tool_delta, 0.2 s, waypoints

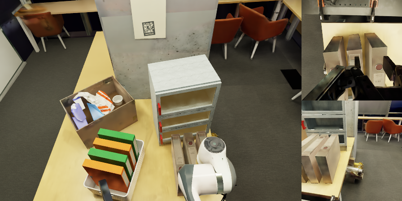R 167 951 358, 0 100 5, -100 0 0, 42. Camera 1389, -5 74 67, 100 7 0

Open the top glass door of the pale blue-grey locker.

R421550477496480494499
